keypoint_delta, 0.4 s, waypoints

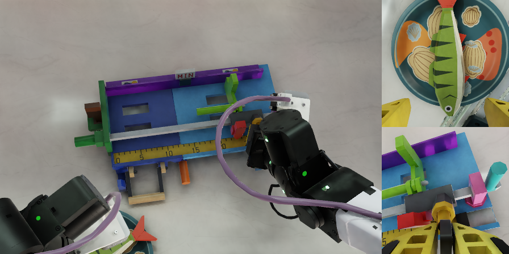R 155 750 325, -13 68 72, 98 20 -1, 11. L -148 753 115, 13 99 8, 49 1 -87, 65. Camera 859, 4 91 41, 100 -4 0

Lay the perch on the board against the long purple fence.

R514500502505499501496497502 L500500500502500496498500504
